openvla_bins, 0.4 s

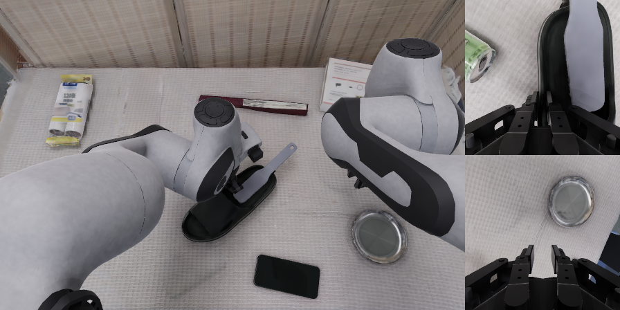R 274 47 717, 7 60 79, 30 75 -59, 24. L -16 68 846, 4 43 90, 55 74 -38, 10. Camera 861, -1 -40 -92

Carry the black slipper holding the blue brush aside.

128 128 128 128 128 128 73 128 125 121 128 128 128 0
